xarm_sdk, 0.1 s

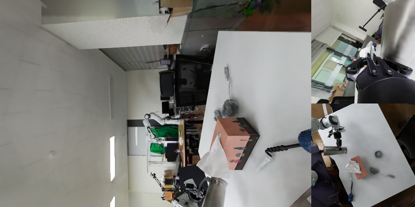R 393 149 196, -17 -98 0, -42 8 -90, 12. Camera 97 -619 368, 82 57 7, 5 6 -100
arm.set_servo_cartesian([393.4, 149.1, 195.5, -90.1, -25.5, 170.0])
arm.set_gripper_position(120)

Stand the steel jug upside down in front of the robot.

arm.set_servo_cartesian([396.4, 148.2, 179.1, -92.8, -40.3, 172.5])
arm.set_gripper_position(0)
